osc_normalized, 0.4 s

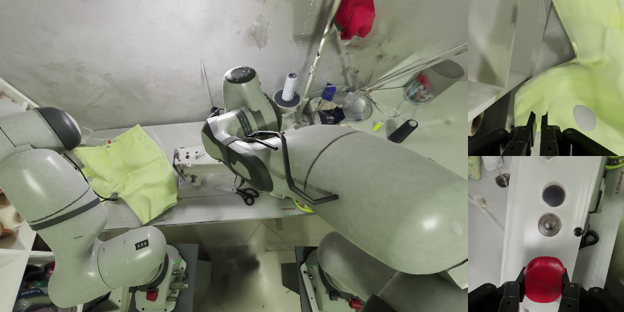R 374 3 238, 1 0 -100, -98 -22 -1, 41. L 339 803 22, 1 0 -100, 34 -94 0, 9. Camera 4 -14 890, 47 6 -88, 3 -100 -5

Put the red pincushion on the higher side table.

[0.000, -0.012, 0.070, 0.000, 0.000, 0.000, 0.98, 0.003, -0.003, 0.049, 0.000, 0.000, 0.000, 0.99]
